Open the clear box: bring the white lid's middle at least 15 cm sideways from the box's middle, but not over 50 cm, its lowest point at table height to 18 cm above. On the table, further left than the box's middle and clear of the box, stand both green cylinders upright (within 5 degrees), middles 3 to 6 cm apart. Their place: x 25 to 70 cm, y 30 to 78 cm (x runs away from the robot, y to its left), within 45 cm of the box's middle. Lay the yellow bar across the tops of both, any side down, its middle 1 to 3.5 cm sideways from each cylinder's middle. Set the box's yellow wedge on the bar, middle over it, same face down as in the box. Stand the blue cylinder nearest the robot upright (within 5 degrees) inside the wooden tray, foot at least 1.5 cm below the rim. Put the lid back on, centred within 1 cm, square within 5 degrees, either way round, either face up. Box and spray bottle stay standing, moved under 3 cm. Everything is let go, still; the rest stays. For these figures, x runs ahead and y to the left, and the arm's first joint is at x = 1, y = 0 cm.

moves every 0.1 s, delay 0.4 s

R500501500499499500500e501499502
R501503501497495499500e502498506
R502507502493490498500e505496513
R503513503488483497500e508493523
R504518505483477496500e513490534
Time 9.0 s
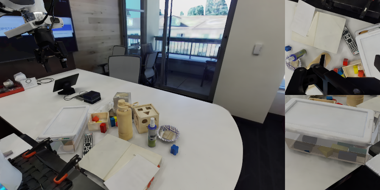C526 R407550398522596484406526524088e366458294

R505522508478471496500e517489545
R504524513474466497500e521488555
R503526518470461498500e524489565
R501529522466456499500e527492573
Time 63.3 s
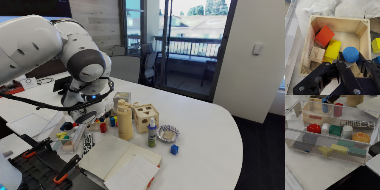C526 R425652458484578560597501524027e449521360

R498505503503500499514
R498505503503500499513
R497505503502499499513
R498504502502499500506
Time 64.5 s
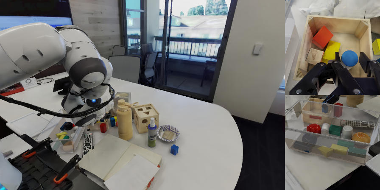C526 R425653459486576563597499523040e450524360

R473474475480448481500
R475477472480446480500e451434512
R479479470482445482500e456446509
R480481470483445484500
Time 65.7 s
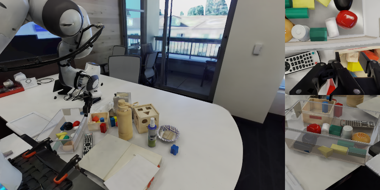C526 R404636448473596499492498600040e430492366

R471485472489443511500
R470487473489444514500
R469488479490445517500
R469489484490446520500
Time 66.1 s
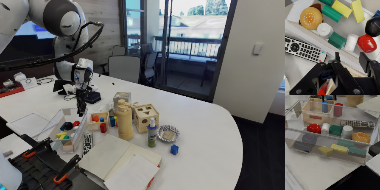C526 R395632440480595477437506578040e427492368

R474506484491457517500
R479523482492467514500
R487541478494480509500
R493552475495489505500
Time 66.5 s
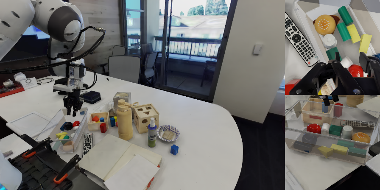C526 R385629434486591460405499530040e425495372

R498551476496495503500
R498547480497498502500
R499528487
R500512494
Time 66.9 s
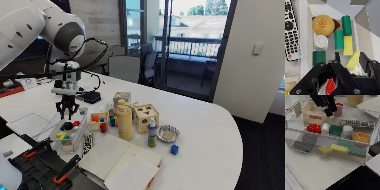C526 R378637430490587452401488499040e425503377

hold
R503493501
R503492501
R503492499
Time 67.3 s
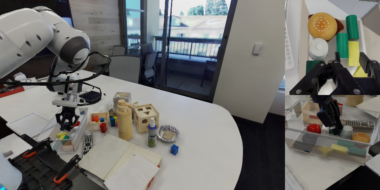C526 R377651424488585449401485497040e427513380

R503492498
R503493497
R503493496
R503494495
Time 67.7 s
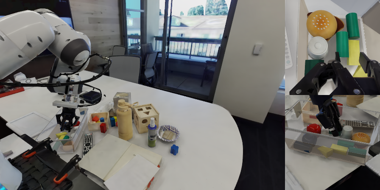C526 R377652425488585449401484497040e427514381

R502495495
R500497494
R499498495
R498499496
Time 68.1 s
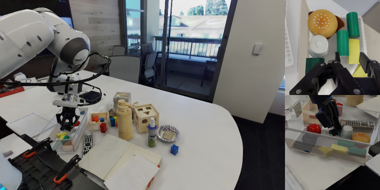C526 R378651425489586450401485496040e426513381

R499500498
hold
hold
hold
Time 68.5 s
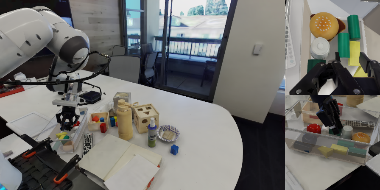C526 R378650424490585449401486495040e426512381

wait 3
R499508498
R499517495
R498522492500500499500
R496526493
R493527495
R492527497
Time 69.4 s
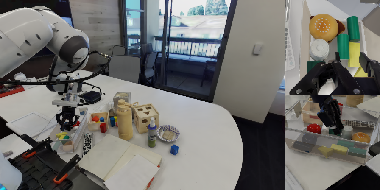C526 R378651423490585448401486496040e426512381

R493527497
R494527498503501500500
R494523500503501500500
R494518502503501500500
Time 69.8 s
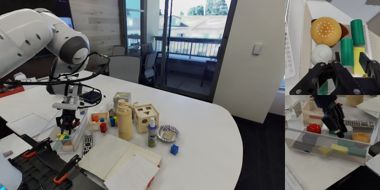C526 R379655420491584446401487496040e426513382

R494514504503500500500
R495512505503500500500
R495512505503500500500
R495511505503500500500
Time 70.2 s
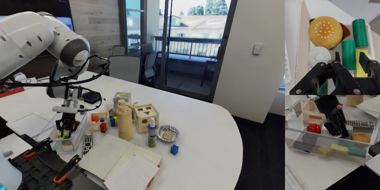C526 R379659418490584446401486496040e425516382

R495510504503501500460
R496508503502501500460
R497505503501501500463
R499502502500501500472
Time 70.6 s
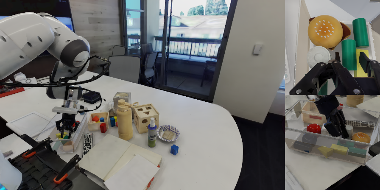C526 R379660418491584447401486495040e426516382

R499502502500501500473
R499502502500501500473
R499497505
R499492508
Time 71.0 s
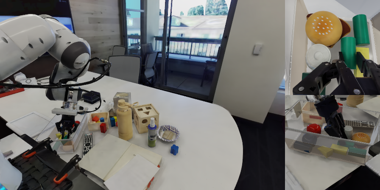C526 R378661418491585448401486495028e426518383

R500487510
R501482509
R503473509
R505465509
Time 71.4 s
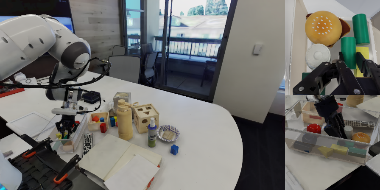C526 R377661419491585449401487496028e426518383

R507453510497499499490
R509442511497499499490
R510428512496499499490
R511418513496498499490
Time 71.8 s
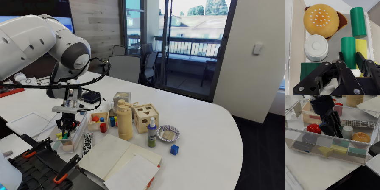C526 R376660423489586451401486496028e426517382

R510413516496499497490
R508412518497499494490
R498425530500504480490
R489438541502509468490
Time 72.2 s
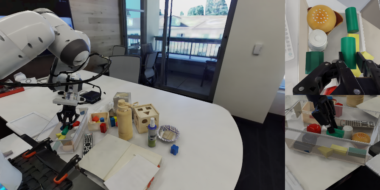C526 R377648430489587451401486498028e426513381

R476453551507513458490
R468463558512515452490
R465471563520515451490
R465476565526515452490
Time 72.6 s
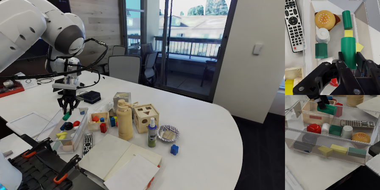C526 R379628440494588453400495502028e421503380

R466482565532514457490
R465488564537513462490
R462502560542511470490
R460513556545509475490
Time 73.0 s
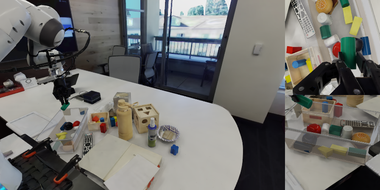C526 R368621458527590466409535520028e398501388

R461529546549505483490
R463541538551502488490
R472550522550498495490
R480554508549495500490
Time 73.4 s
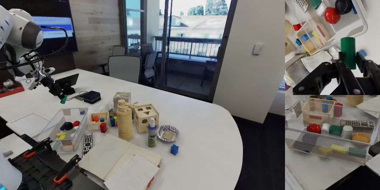C526 R355620476558581497430552549028e374506391

R490549498539494503490
R498542494529495503490
R502531497517497503490
R504524501510499501490e496520501
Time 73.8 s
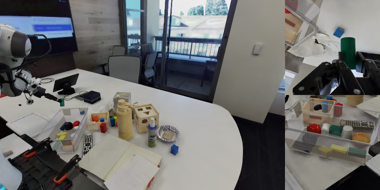C526 R342635487567565536435526572028e358516391

R503509505505500500490e501511502
R503498508
R503491509
R503487508
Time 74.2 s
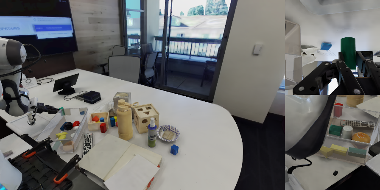C526 R340653484562553558431503572028e351525391

R503487507
R504488506
R504489504
R504491502
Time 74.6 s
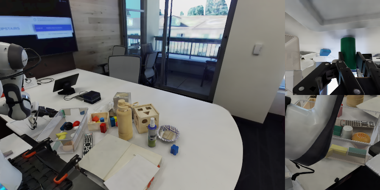C526 R340657484561552560430500571028e351529391

R503493499
R501495498
R500496497
R500497497
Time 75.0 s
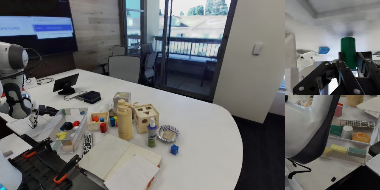C526 R340656486561551560431498572028e351529391

R501498497
R502499497
R502500496
R502500496
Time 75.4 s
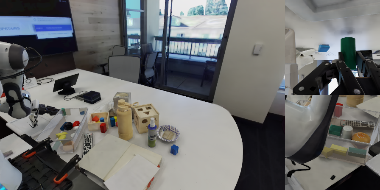C526 R340655486562551560431500572028e352529391

R501500497
hold
hold
hold
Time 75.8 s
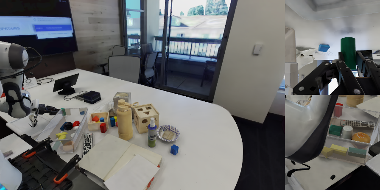C526 R340654486562551559431500572028e352529391

hold
hold
hold
R500504501500500501490
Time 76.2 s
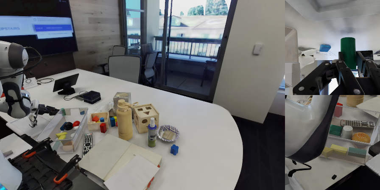C526 R341654485562551559431501572028e352528391

R499508500499500502490
R498512500498500503490
R498516500497499503490
R497515501497499503490
R497515501498499503490
R497514502498499503490
R497513503498499503490
R497513503498499503527
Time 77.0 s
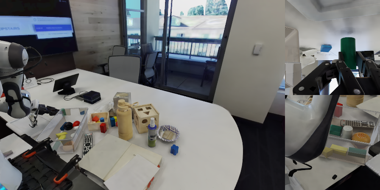C526 R341655485563551559431501573028e352528391

R497513503498499503527
R498511503498499502527
R498508504499499502519
R494496501500500501510
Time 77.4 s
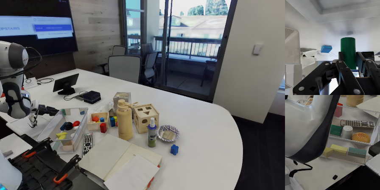C526 R341655484563552558431501573028e352528391

R491485498
R487469491498500499500
R486456485495501499500
R496440477479503496500
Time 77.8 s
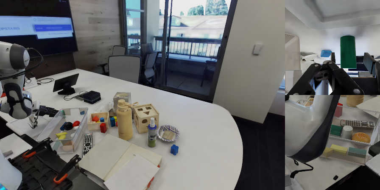C526 R341658484561554558431501572055e352529392

R508429469465505494500
R522425459453503496485
R531427451447501500485
R540439438445497506488
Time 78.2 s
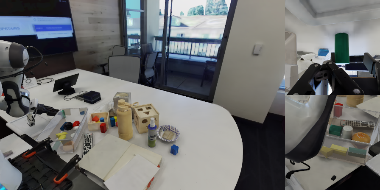C526 R337654484560557555431503572055e353526391

R544451428445493511500
R546465420448489517500
R546473415451486522500
R546480412456484528500e582463480
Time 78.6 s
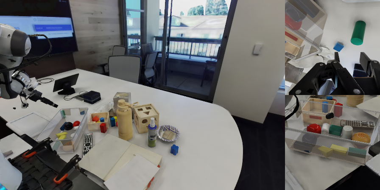C526 R340636476562575522434535566041e362512391

R546484411460482532500e584469475
R546489410467480536500
R545494411472479540500
R540501413480479542500
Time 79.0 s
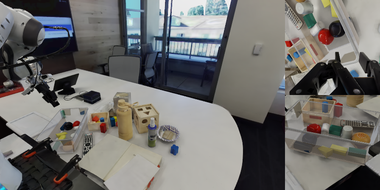C526 R352627459544588484419547536040e382501390

R536506415485480544500
R522521426491485533500
R508534438494489523500
R491547452497493512500
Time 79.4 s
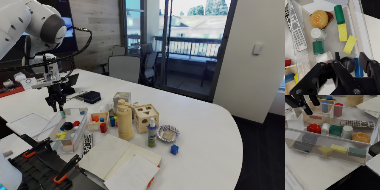C526 R366626439513590458402518507040e408497383

R482554461498494505500
R483554469498495500500
R487550473498496498500
R493533481499497497500
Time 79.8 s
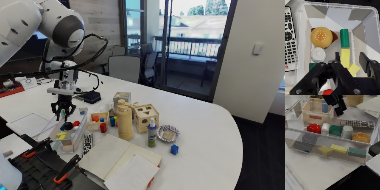C526 R377633421488586450402483494040e427499373

R498518488499498496500
R501507493500499495500
R503502496500499495500
R503501495500499495500
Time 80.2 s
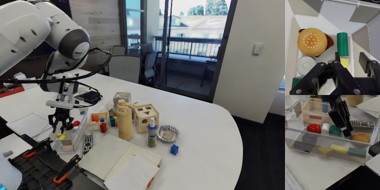C526 R372648413484584448403477491040e430507376

R503500494499499495500
R502500494499499495500
R502500493499499496500
R502499493499499497500
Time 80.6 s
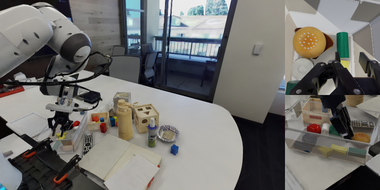C526 R372651412484584448403476491040e430510377

R503498494
R504497496
R504496497
R504496498
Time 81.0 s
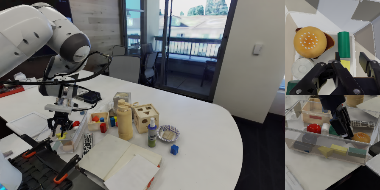C526 R371652412487585449403479491040e429510378

R503496499
R502497499
hold
hold
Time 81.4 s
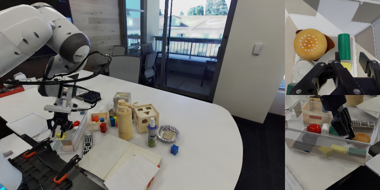C526 R372652411488585448402481491040e429510378

hold
hold
hold
R498500501
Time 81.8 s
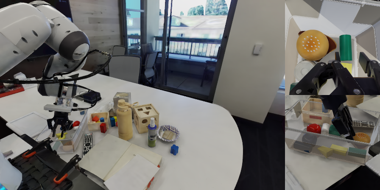C526 R373651411489585448402482490040e429509378

R498500501
R497500501
R497500501
R496509499499500503500
R494517498499499504500
R493523497499499505500
R493527497499499505500
R493529499500500504500
R494529502501500503500
R494528504502499502500
R495528505503499502500
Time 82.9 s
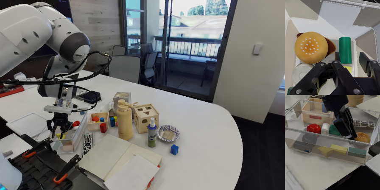C526 R372653409488584447403480490040e429510378

R495523506503499501500
R497519507503499501500
R498515508
R498513509
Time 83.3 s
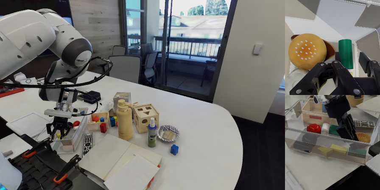C526 R371657406486582445403477491040e430514379

R499512509
R498512509
R498511507502499501460
R498508504501500501460
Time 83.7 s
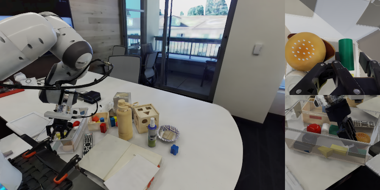C526 R370659406486583445403477490040e430516379

R499505502500500501463
R500502501500500500472
R500502501500500500472
R500502501500500500472
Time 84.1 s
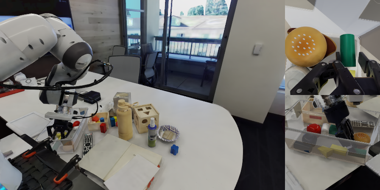C526 R370662407486584447403477489033e429517380

R501497501
R502491500
R503485500
R504480500
R506468502
R509457502
R512443502
R513432500
R514420499497500499490
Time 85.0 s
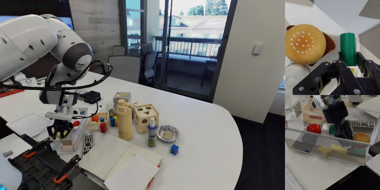C526 R370661408485584448403476489029e430517380

R514413498497499499490
R506412499498499492490
R498415500498500485490
R479428509502502471490
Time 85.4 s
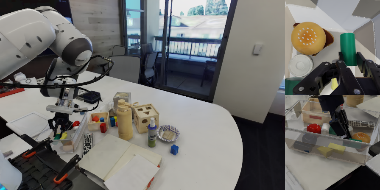C526 R371651414484585450404475489029e431511377

R463439517506504459490
R455453531513507452490
R455462545520509449490
R464475558528512452490
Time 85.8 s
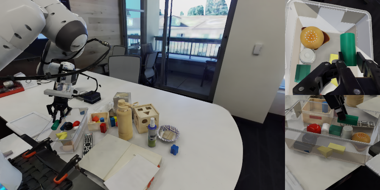C526 R371629420487586451403480490029e427499372

R472485565534514456490
R479500566539516463490
R482511565543517468490
R483523561546517476490
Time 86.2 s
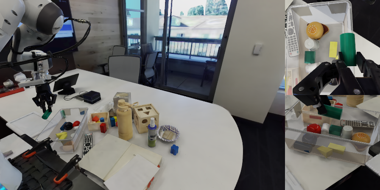C526 R355618431521591464402521496029e404489379

R482532557548516481490
R483540553550515489490
R483545552552513494490
R484547548552511501490
